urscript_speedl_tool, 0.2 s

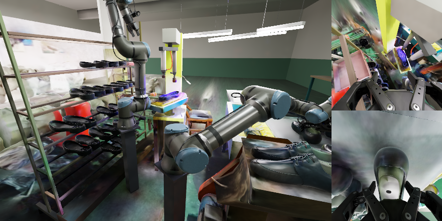R 958 476 919, 18 86 49, -94 0 33, 87. L -259 -165 1499, 37 88 29, 62 -1 -78, 88. Camera 523, 0 33 94, 100 0 0

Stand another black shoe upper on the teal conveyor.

speedl(in_tool([-0.010, -0.001, -0.022, -0.01, -0.02, -0.01]), a=5) # right
rq_move(0) # right
speedl(in_tool([0.000, 0.000, 0.000, 0.00, 0.00, 0.00]), a=5) # left
rq_move(0) # left
